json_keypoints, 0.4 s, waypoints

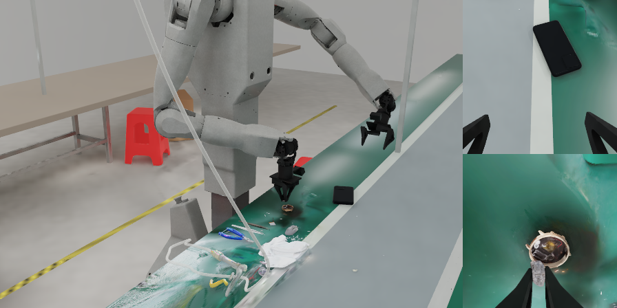R 274 -32 46, 1 0 -100, 99 -12 1, 12. L 456 403 175, 3 -71 -70, -100 -3 -1, 89. Base. Camera 1111 -1624 879, -53 78 -34, 83 56 0
{"right": {"points": [273.5, -31.9, 166.4, 258.7, -30.5, 46.3, 290.1, -34.2, 46.5]}, "left": {"points": [452.2, 488.4, 259.3, 400.9, 401.8, 174.2, 510.1, 404.9, 175.3]}, "base": [0.0, 0.0, 0.000]}

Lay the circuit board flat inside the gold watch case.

{"right": {"points": [271.8, -30.6, 158.3, 261.2, -30.1, 38.4, 281.0, -32.4, 38.2]}, "left": {"points": [452.3, 488.4, 259.4, 400.6, 401.7, 174.3, 510.6, 404.9, 175.4]}, "base": [0.0, 0.0, 0.001]}
